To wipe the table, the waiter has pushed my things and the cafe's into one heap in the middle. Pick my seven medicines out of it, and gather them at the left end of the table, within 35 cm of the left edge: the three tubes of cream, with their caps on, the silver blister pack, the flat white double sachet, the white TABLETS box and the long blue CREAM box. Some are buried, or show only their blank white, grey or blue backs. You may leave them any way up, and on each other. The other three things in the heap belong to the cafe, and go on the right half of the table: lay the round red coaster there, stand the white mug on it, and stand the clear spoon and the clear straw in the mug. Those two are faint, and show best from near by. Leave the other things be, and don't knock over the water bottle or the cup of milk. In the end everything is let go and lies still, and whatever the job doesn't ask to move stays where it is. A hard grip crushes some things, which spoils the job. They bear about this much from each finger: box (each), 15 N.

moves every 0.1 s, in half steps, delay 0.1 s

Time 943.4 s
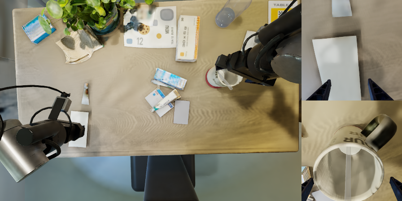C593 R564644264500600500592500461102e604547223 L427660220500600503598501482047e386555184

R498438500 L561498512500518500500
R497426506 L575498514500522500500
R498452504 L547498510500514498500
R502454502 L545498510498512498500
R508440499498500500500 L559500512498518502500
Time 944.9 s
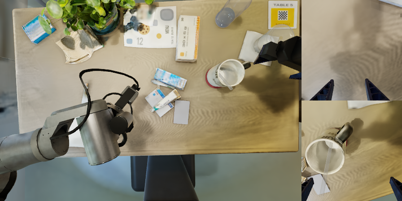C593 R581619265500600500592500462102e613536215 L470658230501600501580500441043e412580210

R510498499 L541500509500512500500
L559500512500518502500
L573498515500522502500
L541498511500512502500e540488531
L541500511498512500500e539484529
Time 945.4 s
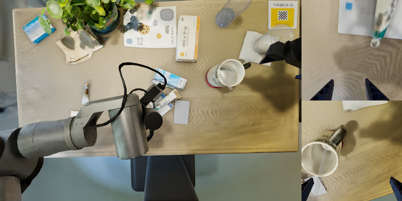C593 R584619265500600499592499461103e614536213 L485658233500600501571500429043e425582217

L551500515500516502500
L557498513500516500500
L543500510500514502500
L535500509500510502500
L529500506500508500500
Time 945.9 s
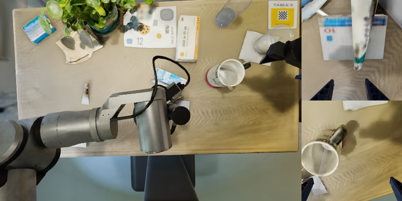C593 R584619265500600500592500461103e614536213 L497658236500600500561500421043e436580223

L522500505500506500500e523484513
L518500502500506500500e520482515
L513500506
L514502504500504502500
L514500502
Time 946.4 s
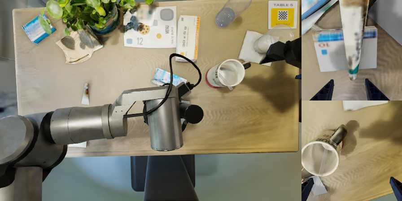C593 R584619265500600500592500461103e614536213 L502657237500600501557501418043e442578226

L512500502500504500500
L510500501
L508500501498504500500
L504500501
L502500500
